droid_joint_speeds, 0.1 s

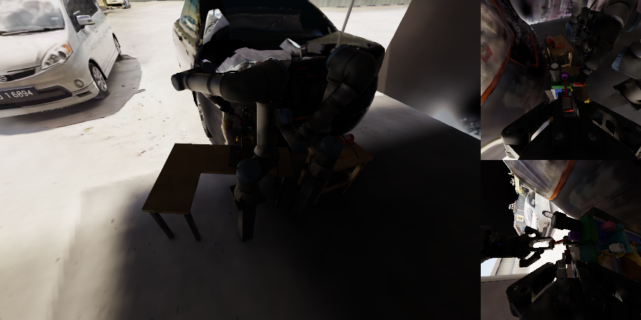R joints -8 -90 -145 22 47 97, 374 141 844, 76 50 -40, -17 -44 -88, 13. L joints -64 -96 -95 -116 62 -212, 441 181 870, -27 -65 -71, -92 40 -2, 23. Camera -509 482 1448, 66 -24 -71, -35 -94 0

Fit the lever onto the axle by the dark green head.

[-0.05, -0.02, 0.00, 0.07, 0.06, -0.05, 1.00, 0.00, 0.00, 0.00, 0.00, 0.00, 0.00, 1.00]
